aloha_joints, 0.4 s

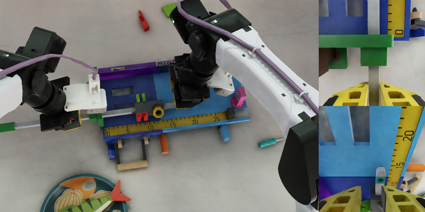R joints 27 120 104 -68 -13 109, 365 -77 100, -2 25 -97, -99 -15 -2, 21. L joints -19 102 74 -52 17 62, 325 140 77, 5 -32 -95, -99 -13 0, 10. Camera 3 2 859, 40 -5 -91, -3 -100 4
[-0.338, 1.789, 1.290, -0.901, 0.297, 1.075, 0.11, 0.480, 2.091, 1.815, -1.193, -0.227, 1.905, 0.22]

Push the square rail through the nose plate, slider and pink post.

[-0.338, 1.789, 1.290, -0.901, 0.297, 1.075, 0.09, 0.456, 2.055, 1.785, -1.216, -0.277, 1.885, 0.22]
